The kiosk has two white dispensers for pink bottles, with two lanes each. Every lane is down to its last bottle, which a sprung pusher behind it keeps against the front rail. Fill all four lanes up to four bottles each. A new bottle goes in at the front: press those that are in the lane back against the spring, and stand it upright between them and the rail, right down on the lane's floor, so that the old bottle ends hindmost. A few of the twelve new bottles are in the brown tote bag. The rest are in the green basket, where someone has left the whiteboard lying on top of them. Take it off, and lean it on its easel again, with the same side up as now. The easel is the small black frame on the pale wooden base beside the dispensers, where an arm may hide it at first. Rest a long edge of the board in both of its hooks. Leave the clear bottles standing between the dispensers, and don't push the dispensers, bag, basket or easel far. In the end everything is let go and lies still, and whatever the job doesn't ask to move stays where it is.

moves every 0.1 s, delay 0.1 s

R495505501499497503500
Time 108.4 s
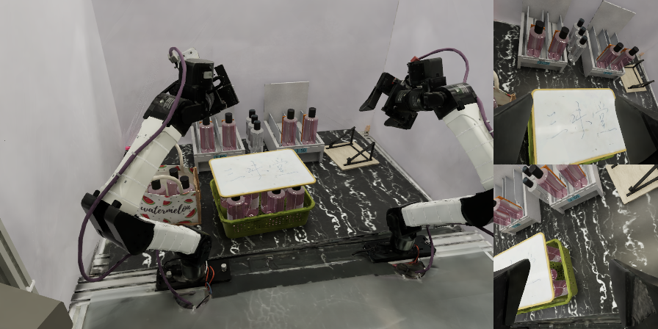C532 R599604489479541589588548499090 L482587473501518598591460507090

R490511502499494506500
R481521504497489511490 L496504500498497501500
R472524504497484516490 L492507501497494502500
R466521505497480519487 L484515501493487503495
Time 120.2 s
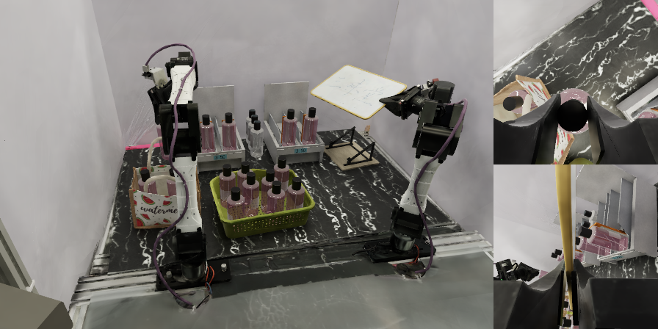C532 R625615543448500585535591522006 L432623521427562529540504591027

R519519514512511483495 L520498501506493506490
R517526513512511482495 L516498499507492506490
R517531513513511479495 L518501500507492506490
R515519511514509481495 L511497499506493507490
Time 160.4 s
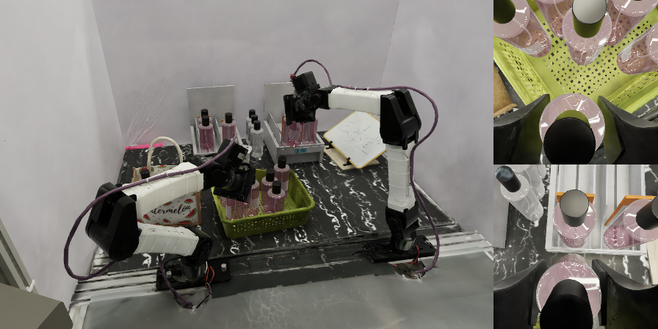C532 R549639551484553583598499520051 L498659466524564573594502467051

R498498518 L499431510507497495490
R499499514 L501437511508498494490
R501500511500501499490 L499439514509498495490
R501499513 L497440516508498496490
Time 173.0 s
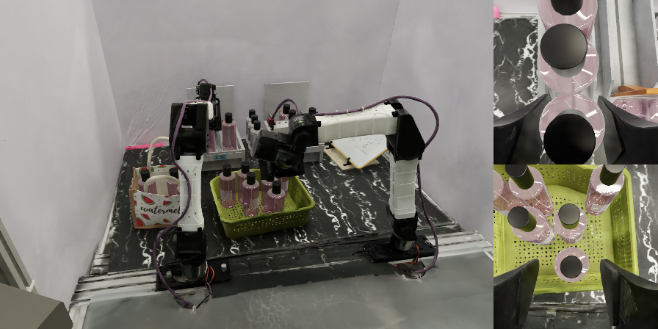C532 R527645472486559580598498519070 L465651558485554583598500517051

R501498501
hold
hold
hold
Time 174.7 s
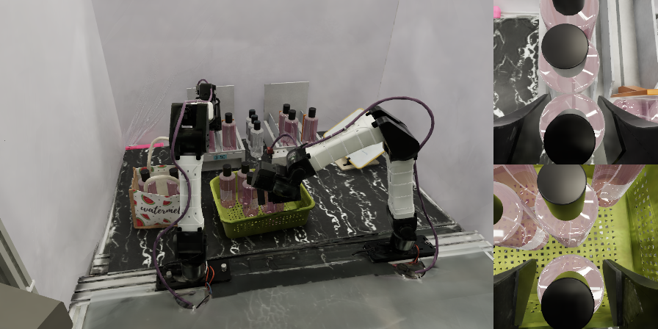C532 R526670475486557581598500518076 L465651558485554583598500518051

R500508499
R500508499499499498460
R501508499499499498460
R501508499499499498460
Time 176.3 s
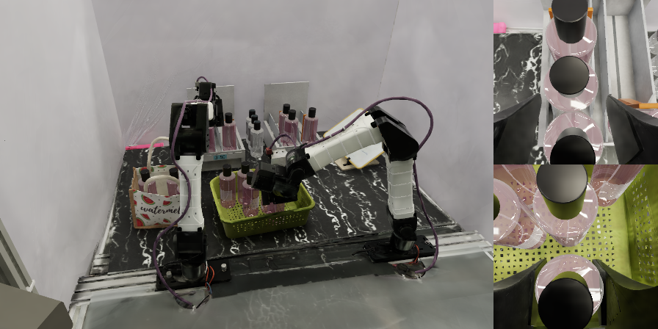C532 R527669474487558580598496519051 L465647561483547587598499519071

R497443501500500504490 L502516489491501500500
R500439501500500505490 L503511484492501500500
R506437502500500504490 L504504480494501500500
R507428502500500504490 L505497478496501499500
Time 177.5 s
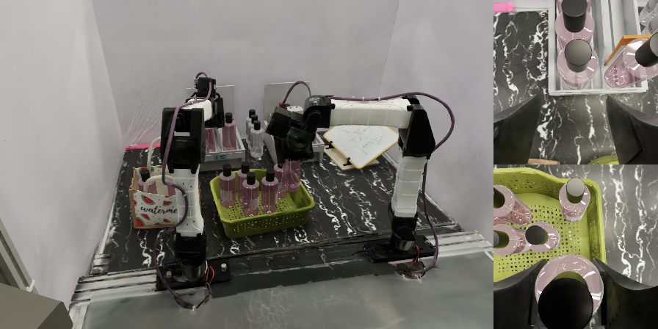C532 R539637482490565576598495517051 L467637538485550585599500517071

R531469522503496503490 L505506451494506500500
R521473517503496505490 L506510461494506499500
R512471521505496508490 L506509462494507500493
R507471526507496510490 L505511460494508500493
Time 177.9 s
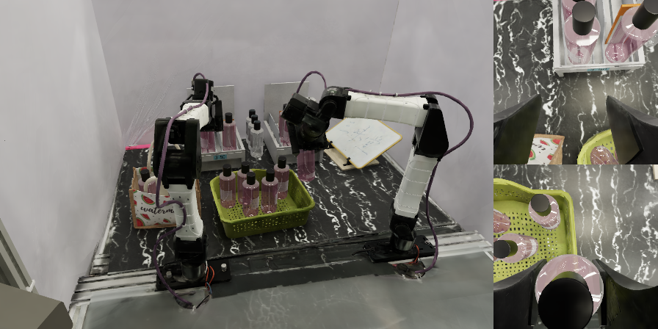C532 R549635489493566575598491517051 L468633524487550586599499515070

R506471533508496510490 L504514453493509500495
R504471528508497510490 L504511462493508500500
R497470530509496511490 L502509463494509500500
R493471533510495512490 L500512462493511500500
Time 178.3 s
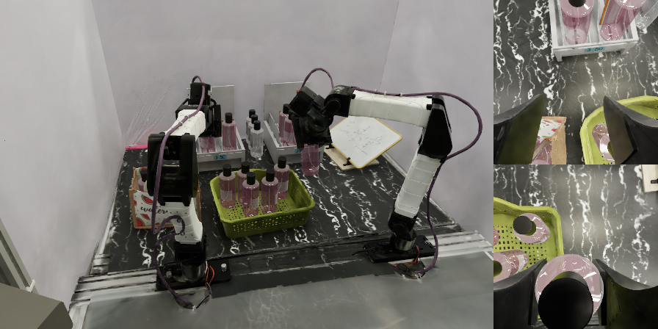C532 R554635498494564576598490516051 L469631512493550586600499509064

R491473540511495512490 L499517454492513501500
R492471534511496512490 L501516462492511500500
R487471536511496512490 L500514466493514500492
R482473539510496511490 L497517469492516500492
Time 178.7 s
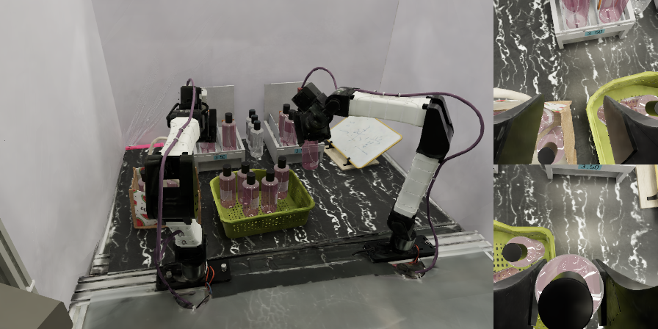C532 R555636509493562578598490517051 L467629500498550587600500502063

R479476545509496511490 L493521466490518500494
R482477538509497510490 L499520472491516500500
R480471539509496511490 L499518478492519499495
R477463541511496513490 L495520482492522499495
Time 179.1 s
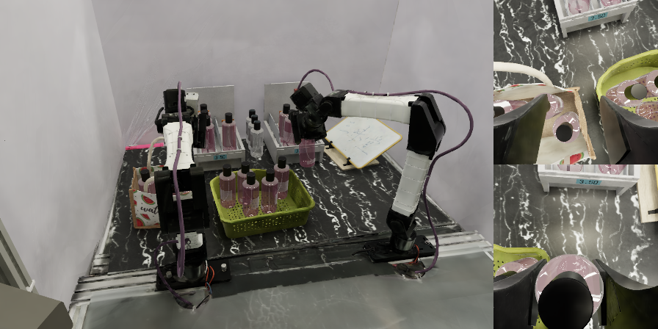C532 R555641519494562578598489517051 L461629491504552586600502494055

R474462548511496514490 L488521483492524498500
R476460542512497514490 L493517487493521498500
R477460543512497513490 L494513495495525497495
R477458542512496513490 L490509500497526497495
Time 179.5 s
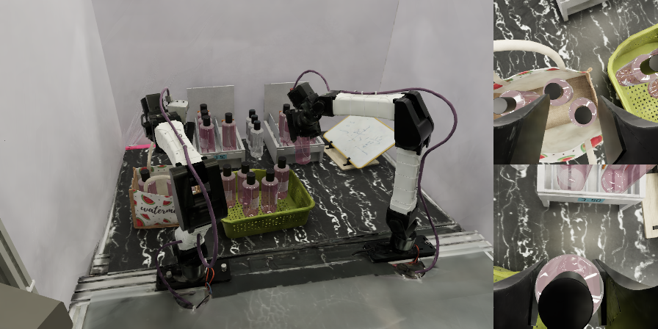C532 R553645530493563577598490517051 L454634486513557581598502482051

R477457546513496513490 L483508503498526497500
R479456538513497513490 L489509502498521496500
R485458530512497512490 L499512503499520496500
R486457524512497512490 L504511504500518495500
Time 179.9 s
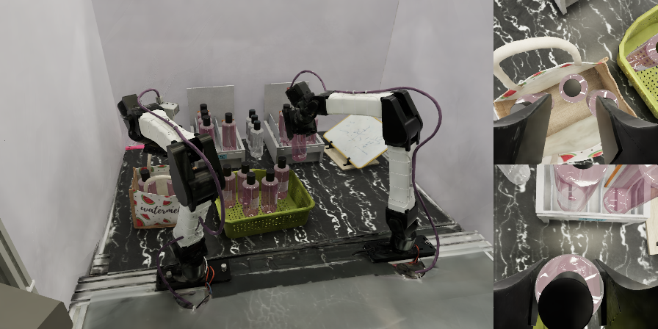C532 R551648540492563577598490518051 L445637487525560576594502467047

R486456523513497513490 L501511507500515495500
R487456523513497513490 L498512507500512494500
R487457522513497512490 L500510506500510494500
R487457518512497512490 L503506504500508494500
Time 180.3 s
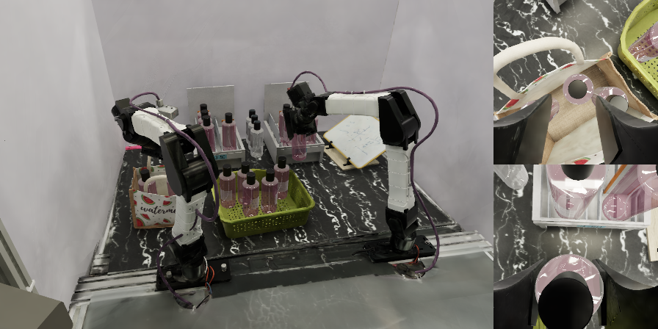C532 R552650543491562578598491518051 L443640489533561572590503457047

R487459516512497511490 L506505504500506494500
R488460514512497511490 L507507504500505493500
R489462514511498510490 L508509504500504493500
R490465514511498510490 L508512504500504492500
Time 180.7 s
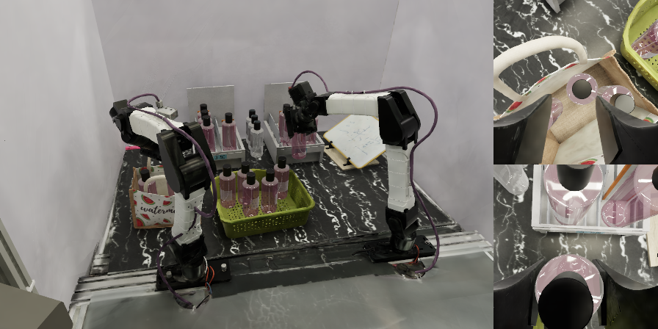C532 R552649545490561578598492519051 L442641489534561571589505454047

R491466512510498509490 L509513504500504492500
R490466511510498509490 L509514503499503492500
R489465509510498509490 L509512503499504492500
R488464509510498509490 L509510502499503492500
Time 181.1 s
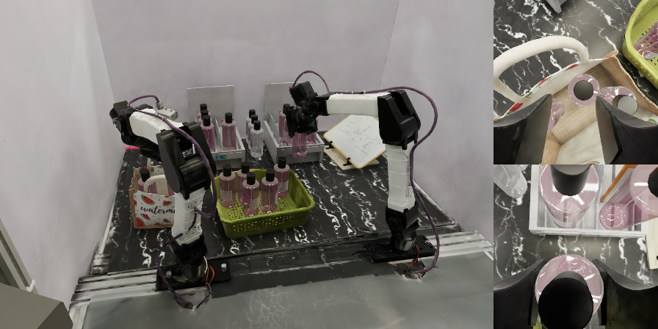C532 R553650546490561579598493519051 L442642490534561572589506454047

R488465509510498509490 L508510501499503491500
R488464509510498509490 L509510501498503491500
R489465508510498509490 L508509501498503492500
R491468506508498508490 L507506500499502494500
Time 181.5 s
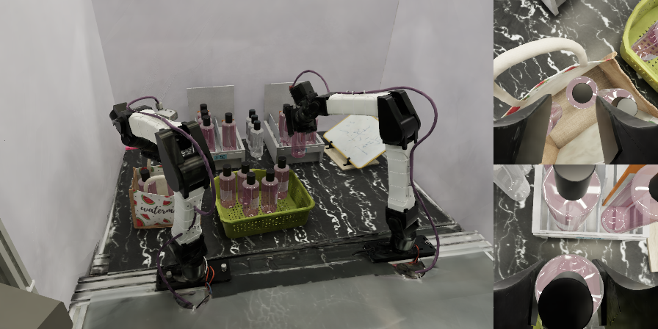C532 R551649547488559580598494519051 L443643491537560571588502453047

R494471504507499506490 L506502499499501497500
R497474502506499505490 L504500498
R499477501505500504490 L502499498
R499483501503500503490 L500499498
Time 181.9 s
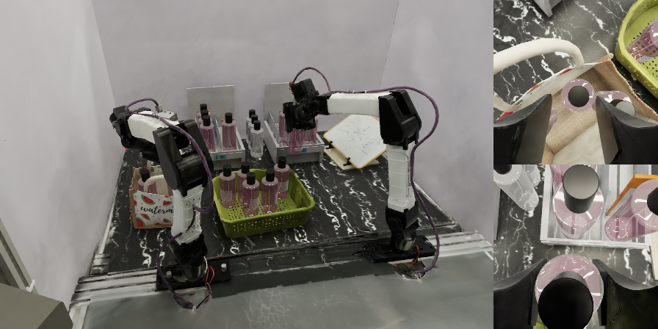C532 R550644548484555582598497520051 L444644491540559570588499452047

R499492501
R500502500
R501509499
R501510499498500498490
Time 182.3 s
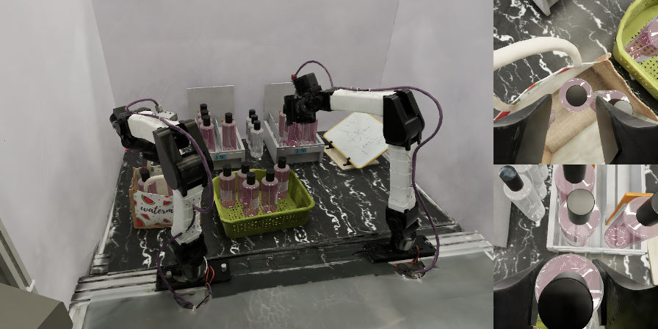C532 R549639549482551584598500521051 L444645490540559570588498452047

R501510499
R501510499
R501510499
R501510499
R501510499
R501509499
R501509499 L498504508503499502500
R501509499 L497510515505498504500
R501507499 L500525517504499503500
R501506500 L504538515502499502500
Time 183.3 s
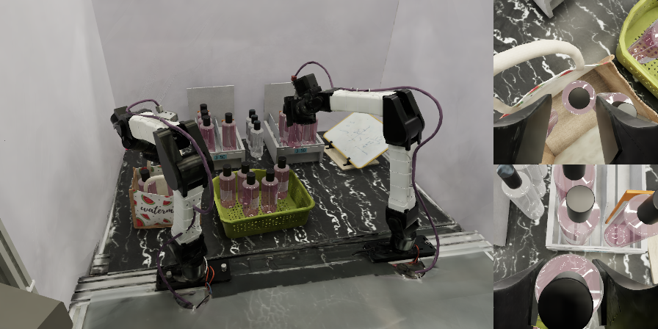C532 R549640549483552584598499521051 L444646492540558571587500451047

R500503500 L501531512
R500502500 L500526506499498501500
L499519502498498500500
L500517500
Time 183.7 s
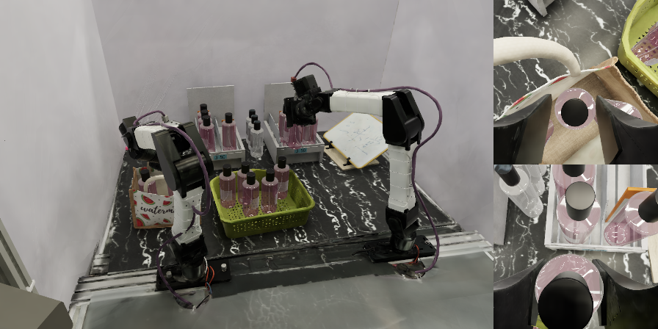C532 R550641549483552584598499521051 L447654494540557571587500450047

L500515499497499499500
L499510501498499500460
L498508501498499500460
L498508501498499500467
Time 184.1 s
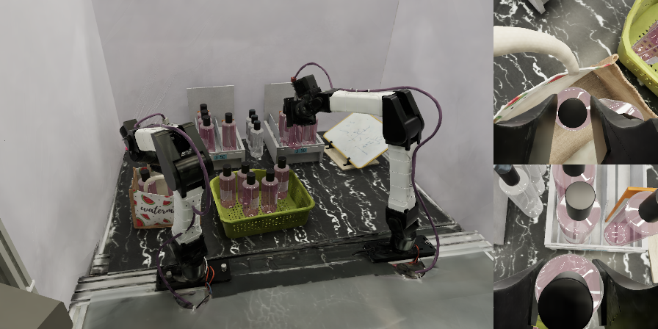C532 R550641549483552584598499521051 L447656493541558571587500451030

L498508501498499500475
L498508501498499500475
L498508501498499500475
L499508501
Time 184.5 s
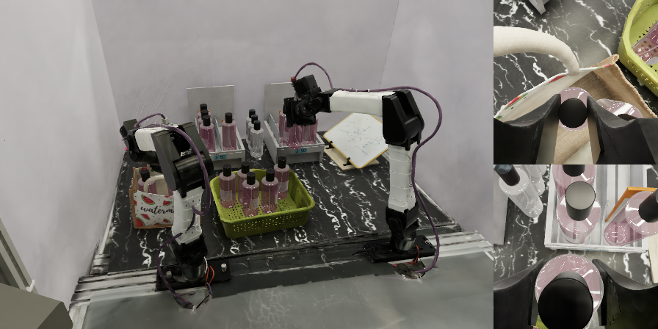C532 R550641549483552584598499521051 L447656493540558571587499451027

L499508501
L499508500
L499508499
L497496498
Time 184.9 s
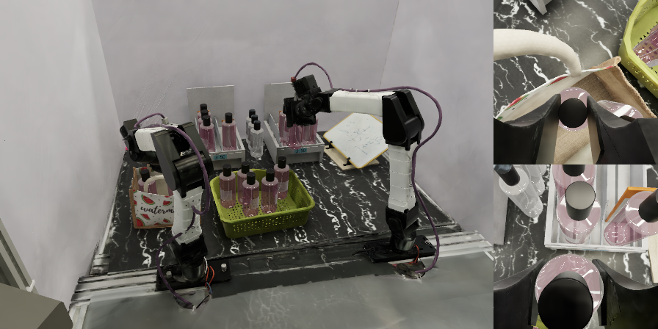C532 R550641549483552584598499521051 L447656494540557571588499452027

L495485497
L494470496
L493456495
L495442494
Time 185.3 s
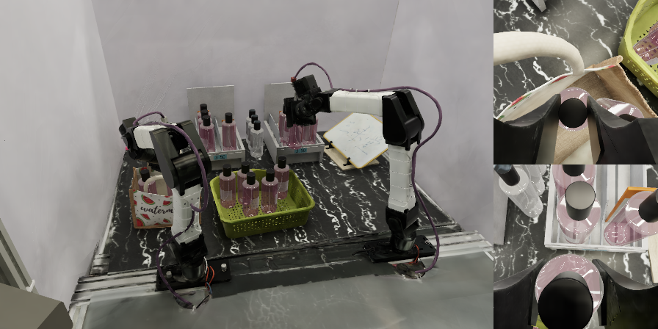C532 R550641549483552584598499521051 L446655494540560569588496452027

L497446496504501501490
L498446495504501500490
L501448493503501499490
L501440493503502499490
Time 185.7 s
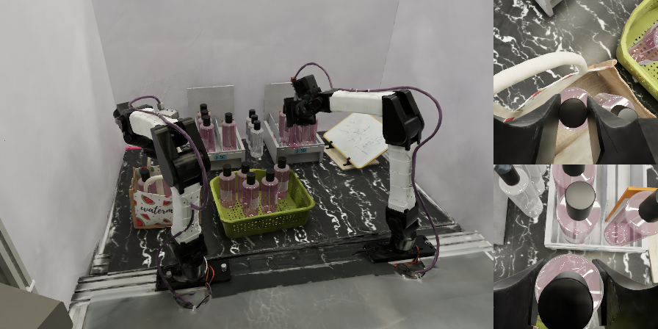C532 R550641549483552584598499521051 L444643493539562568588497452027

L501446495505502500490
L502446493505502500490
L504447491504501499490
L504440491503501498490
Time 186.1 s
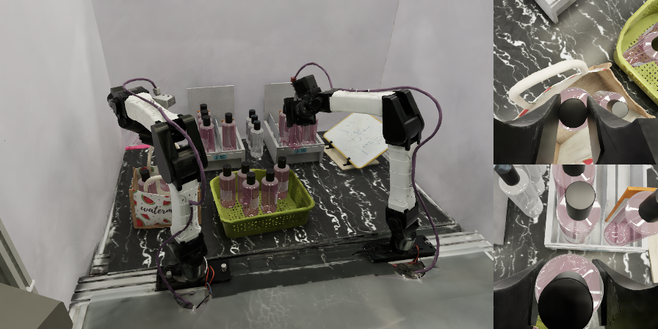C532 R550641549483552584598499521051 L442632493538562568588498452027

L504448492505501499490
L506448487505498499490
L509450483504496497490
L509446483504495497490
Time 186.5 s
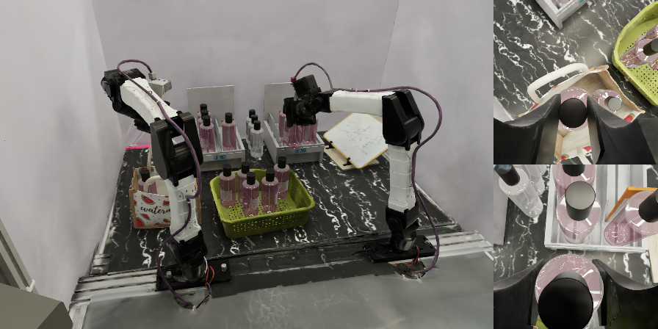C532 R550641549483552584598499521051 L441620493537562569589499454027

R500502505 L513442482505489498490
R500504510501502500490 L518446479504484497490
R500506518502503501490 L528453481503482497490
R500505526504504501490 L536453483505481499490
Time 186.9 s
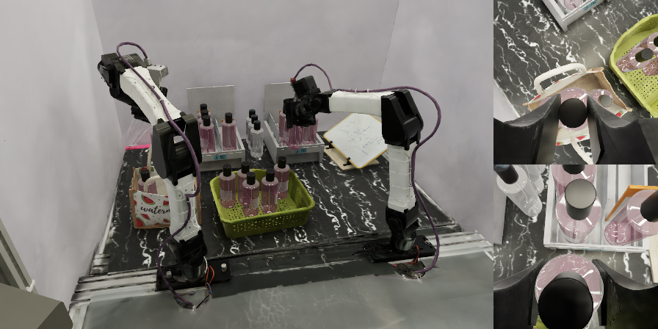C532 R550643549484554583598498520051 L441610490530562573593497463027

R500498531505504503490 L546456493507485500490
R499489533507504504490 L547462502508486501490
R497479527508503505490 L531472506508487501490
R495474526508502505490 L524484514506488500490
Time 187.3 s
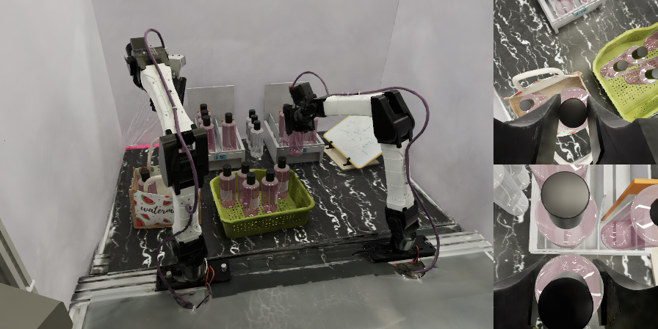C532 R551651555488557581598495517051 L457603489523563574596498472027

R494474526508502505490 L519489520507489500490
R495475530509502505490 L521489524508491502490
R495477534510503506490 L524489528510493502490
R495479539510503507490 L520490532511493501490
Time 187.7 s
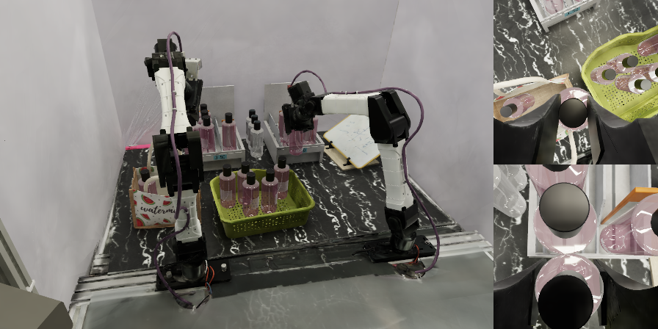C532 R551651556490559580598494517051 L466607494520567571597497477027

R494481543511504507490 L514491533512492501490
R494482547512504508490 L509496537512493500490
R494484550512505509490 L505498541512494500490
R495484550512505509490 L503497541512495500490
